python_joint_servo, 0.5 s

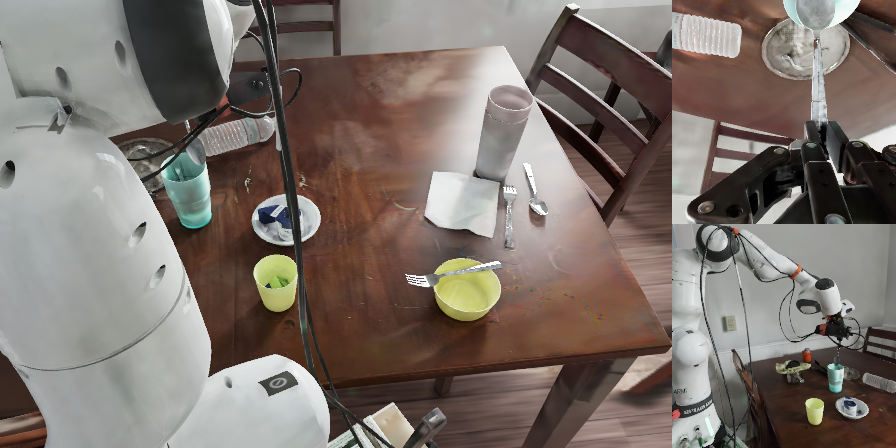R joints -1 11 -22 -120 64 152 -81, 643 -236 307, 63 11 -77, -14 99 3, 13. Camera -212 -9 876, 57 -37 -73, -54 -84 1
arm.servo_j([-0.021, 0.192, -0.390, -2.086, 1.119, 2.655, -1.418])
arm.gripper.move(0.013)

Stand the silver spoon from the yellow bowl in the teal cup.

arm.servo_j([-0.056, 0.210, -0.350, -2.059, 1.283, 2.587, -1.667])
arm.gripper.move(0.000)
